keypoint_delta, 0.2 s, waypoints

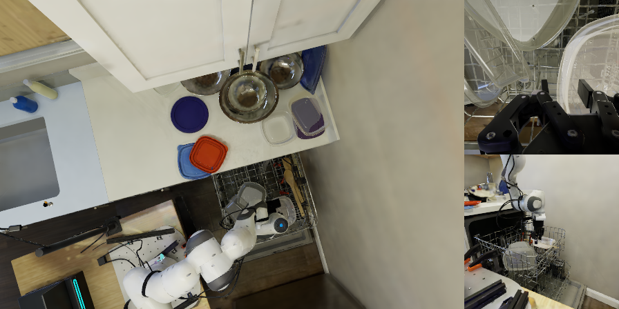R 212 1667 -211, -4 100 -1, 97 4 26, 45. Camera 1425, 0 100 9, 100 0 0

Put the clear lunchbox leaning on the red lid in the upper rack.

R498443499482499494516501503
